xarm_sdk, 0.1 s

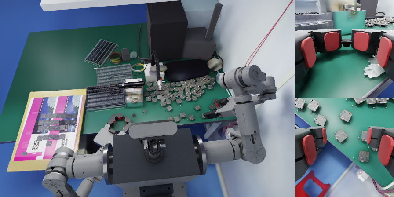R 368 -462 110, 33 27 -90, 63 -78 -1, 106. L 432 167 28, 83 -54 -11, -55 -83 -6, 2. Camera -160 24 1284, 50 -3 -87, -10 -99 -2
right.set_servo_cartesian([368.1, -462.1, 109.9, -179.6, -25.3, 38.9])
right.set_gripper_position(850)
left.set_servo_cartesian([432.1, 166.8, 27.7, -150.0, -82.5, -63.1])
left.set_gripper_position(15)

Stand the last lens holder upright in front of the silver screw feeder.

right.set_servo_cartesian([368.2, -462.4, 109.8, -179.6, -25.3, 38.8])
right.set_gripper_position(848)
left.set_servo_cartesian([432.1, 166.8, 26.5, -149.5, -82.6, -63.5])
left.set_gripper_position(0)
